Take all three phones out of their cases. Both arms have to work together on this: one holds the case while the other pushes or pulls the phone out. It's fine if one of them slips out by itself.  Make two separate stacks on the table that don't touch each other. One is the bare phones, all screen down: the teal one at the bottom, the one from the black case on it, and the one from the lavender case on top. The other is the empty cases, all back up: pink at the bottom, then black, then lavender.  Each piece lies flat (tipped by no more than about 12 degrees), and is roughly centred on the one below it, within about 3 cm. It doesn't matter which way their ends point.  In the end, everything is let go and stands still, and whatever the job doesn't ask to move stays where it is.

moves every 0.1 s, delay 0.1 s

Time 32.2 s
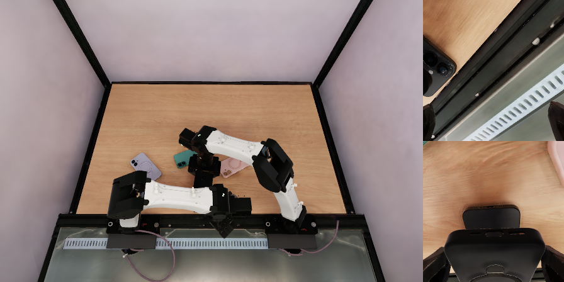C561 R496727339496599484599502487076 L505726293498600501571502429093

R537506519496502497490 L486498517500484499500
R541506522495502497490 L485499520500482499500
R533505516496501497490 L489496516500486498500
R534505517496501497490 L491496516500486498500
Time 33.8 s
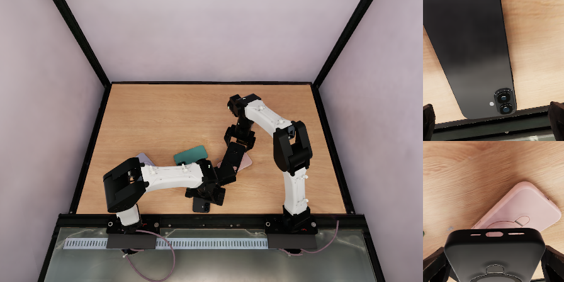C561 R531726368488597478593502462076 L495732315497600500597503478093

R505529499496497498490 L490504516501485498500
R503532496496496498490 L493508510501490499500
R503533494495496497490 L496511504500494499500
R503532494495496497490 L497513501500496499500
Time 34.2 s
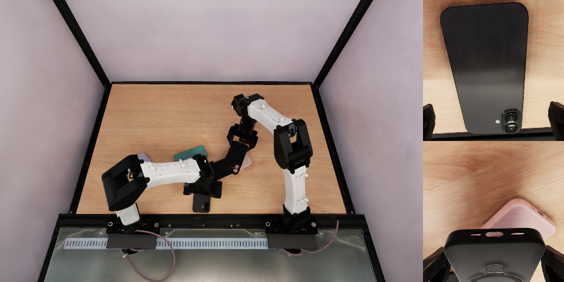C561 R533729370488597478592503461076 L493734320498600500599502490093

R503529494495497497490 L497514501500497500500
R503526494496497497490 L497514501
R503523493496497497490 L496513501
R503522493495497497490 L496512500
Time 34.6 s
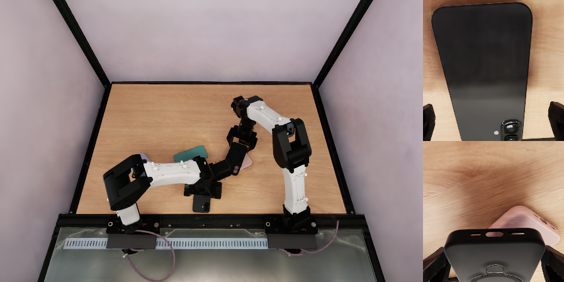C561 R533732370488597478592503462076 L494737320499600500600501491093

R504522493495497497490 L496511500
R504523493495497497490 L497511501
R504523493495497497490 L497510501
R504523493495497497490 L496508500
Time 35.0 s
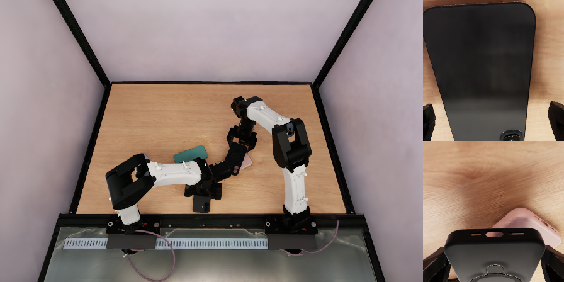C561 R533732370488597478592503462076 L494740320499600501600501491093

R504522492495497497490 L495505500
R504522491495497497490 L494503499
R504521491495497497490 L494503499
R504520492495497497490 L493502499
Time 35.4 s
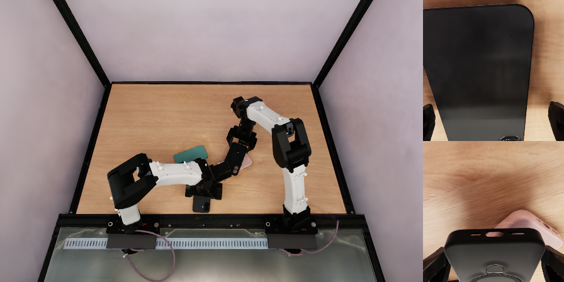C561 R533733370488597478592503462076 L495741320500600501600500491093

R504517493495497497490 L493502499499498502500
R503511496497498498490 L494502499
R502504498 L496501500
L497500500
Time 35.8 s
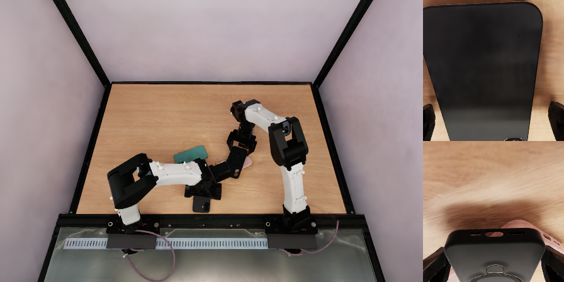C561 R533738369490596473593499463076 L494742320499600500600501493093

L497500499
L497500499
L498500499
hold
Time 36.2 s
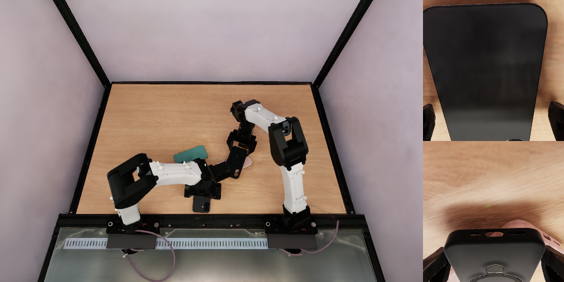C561 R533738369490596473593500463076 L493742320498600500600502493093

hold
hold
hold
hold
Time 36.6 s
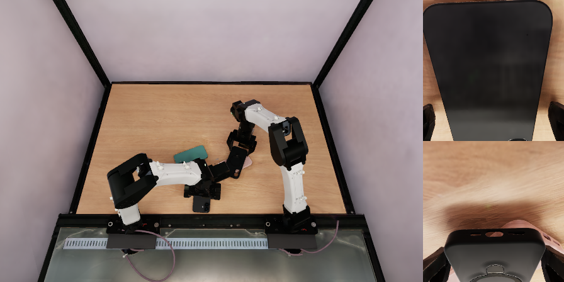C561 R533738369490596473593500464076 L493742320498600500600502493093

hold
R500499499500500500518 L501499500500500499460
R500499499500500500518 L501499500500500499460
R500499500500500500518 L501499500500500499460
R499498502 L501499500500500499460
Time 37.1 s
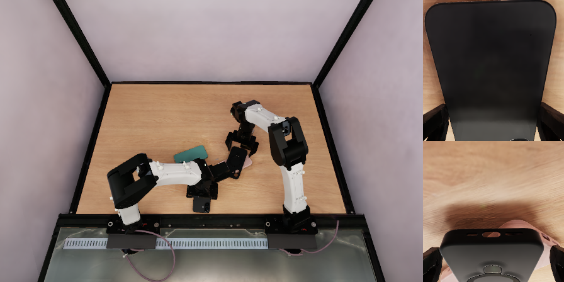C561 R534739368490595472593499464093 L493742320497600500600502493071

R498497503 L501499500500500499460
R498497503 L501499500500500499460
R498497503
R498492503
R499487503
R499477503 L501494501
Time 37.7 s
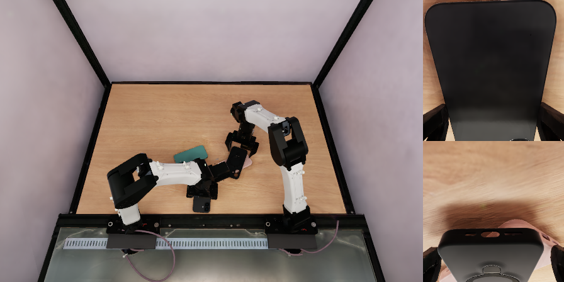C561 R534738368490595472593499464093 L493742320498600500600502493071

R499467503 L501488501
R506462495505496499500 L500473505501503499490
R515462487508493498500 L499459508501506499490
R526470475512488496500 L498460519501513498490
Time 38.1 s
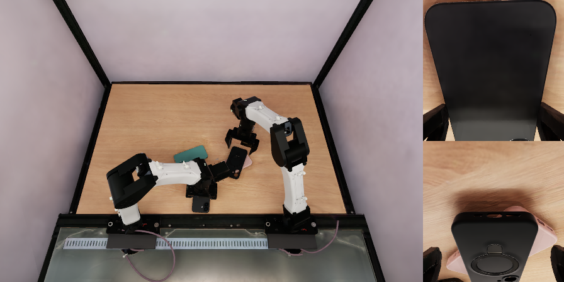C561 R534732368490596475594500465093 L492741320496600499600503493071

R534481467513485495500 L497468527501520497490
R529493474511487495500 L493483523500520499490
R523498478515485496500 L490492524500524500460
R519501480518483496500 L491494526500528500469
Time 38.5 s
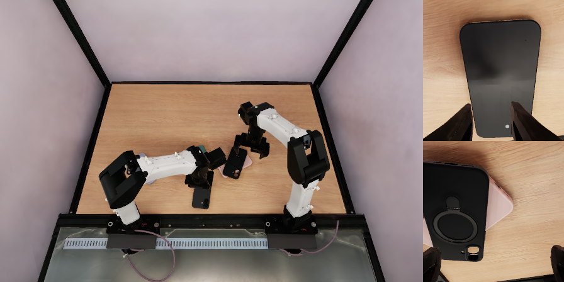C561 R542723358496599484597500476093 L490733328499600500598501483028

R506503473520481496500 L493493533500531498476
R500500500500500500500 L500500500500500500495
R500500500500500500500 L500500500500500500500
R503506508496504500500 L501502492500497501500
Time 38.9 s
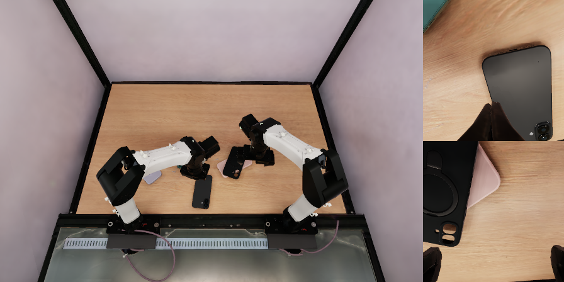C561 R544722349499600495600500490093 L487732334500600500595500469000

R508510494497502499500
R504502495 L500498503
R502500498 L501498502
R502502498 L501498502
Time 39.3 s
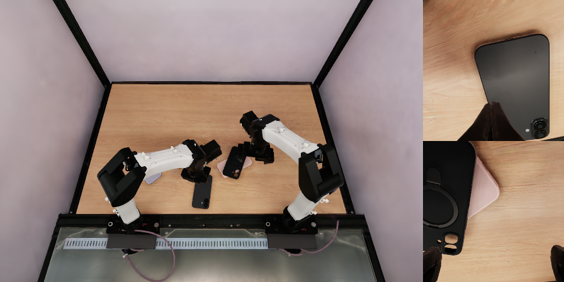C561 R545723351499600493599500488093 L487732332500600499595500470000

R502503498 L501498502
R502503498 L501498502
R501502498 L501498502
L501498502
L501498502
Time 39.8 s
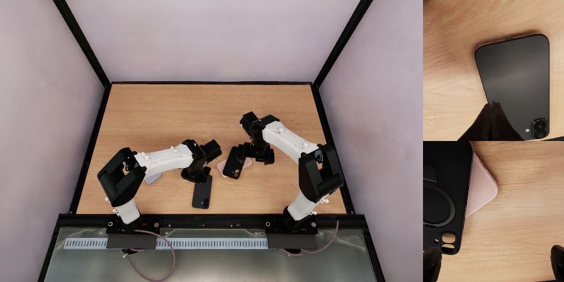C561 R546724350500600492599499488093 L487732332500600499595500470000

L501498502
L501498502501500500540
L501498501500500499540
L501499501500500499540
L501499501500500499540
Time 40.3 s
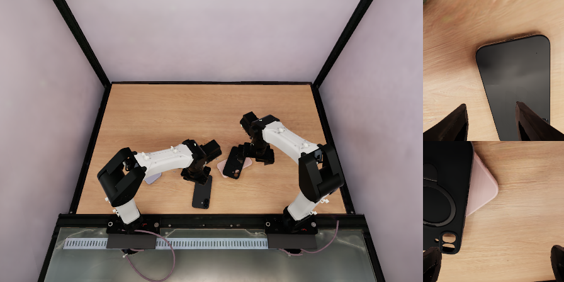C561 R545724350500600492599499488093 L487732333499600499595500470041

L501499501500500500540
L501499500500500500535
L501500500500500500515
L501500500500500500508
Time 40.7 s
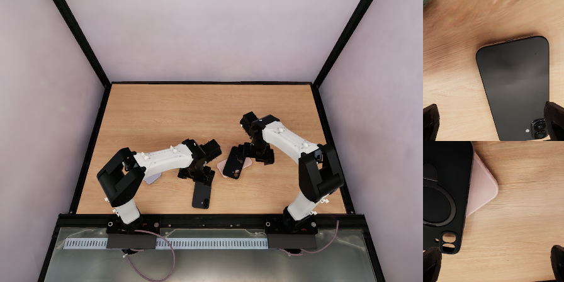C561 R545724350500600492599499488093 L487732333500600500595500470090

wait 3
L502500497500499500500
L503500494500497500500
L508500487500492501500
L512499481500487501500
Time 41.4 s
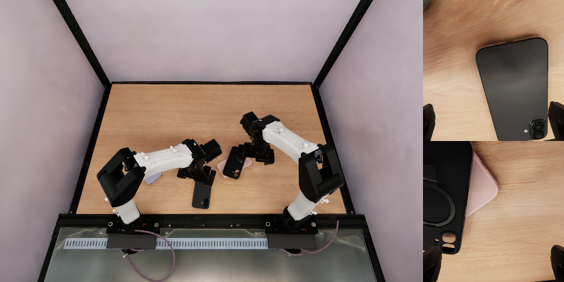C561 R546724350500600492599499488093 L488732333500600500596500473093

L515504476500485501500
L513509477500484501500
L507510485500487502500
L502516492500491502500
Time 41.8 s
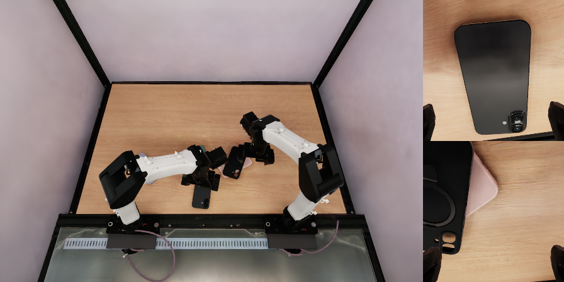C561 R546724350500600492599499488093 L493731326501600500599500485093

L498521496500495503500
L496523497500497503500
L494525495499499504500
L494525495499500504500
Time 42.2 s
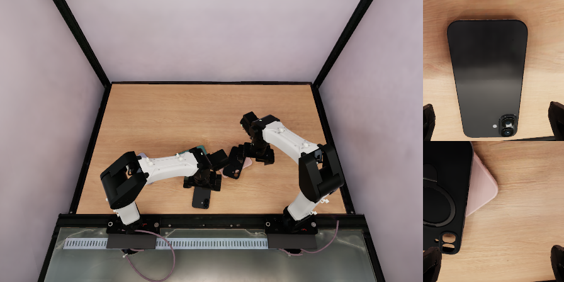C561 R546724350500600492599499488093 L494733326502600501599499490094

L495524495499501504500
L495522495499501504500
L495522495499501504500
L495522496499501504500
